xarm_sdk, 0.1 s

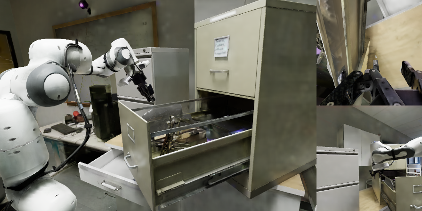R 594 -1 388, 30 -32 -90, 45 88 -16, 43. Camera -168 -551 589, 81 54 -24, 54 -84 -5
arm.set_servo_cartesian([594.4, -1.0, 388.3, -170.0, 24.1, 156.8])
arm.set_gripper_position(419)

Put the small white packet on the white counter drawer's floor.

arm.set_servo_cartesian([586.8, -42.8, 415.7, -174.4, 23.3, 151.3])
arm.set_gripper_position(412)
